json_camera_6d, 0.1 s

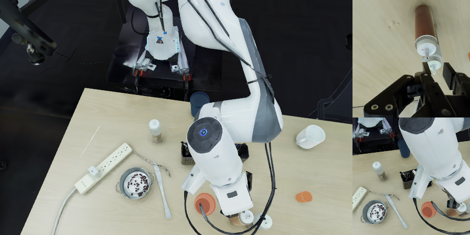R 191 250 610, 40 65 64, 58 -73 38, 25. Camera 893, 0 -46 -89
{"arm": {"position": [0.191, 0.250, 0.610], "rotation": [-0.711, -0.216, 0.669, 0.575, -0.726, 0.376], "gripper": 0.025}}

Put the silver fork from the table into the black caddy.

{"arm": {"position": [0.185, 0.253, 0.613], "rotation": [-0.710, -0.218, 0.669, 0.576, -0.726, 0.375], "gripper": 0.026}}
